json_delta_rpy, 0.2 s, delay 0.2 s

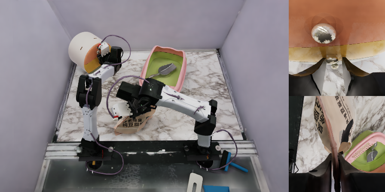R 138 30 258, 12 25 -96, 90 39 21, 11. L 560 299 136, 65 71 -28, 73 -68 -4, 34. Camera -175 10 951, 49 1 -87, -1 -100 -2

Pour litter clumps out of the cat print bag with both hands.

{"right": {"position": {"x": -0.3, "y": -0.7, "z": -0.1}, "grip": 0.00}}
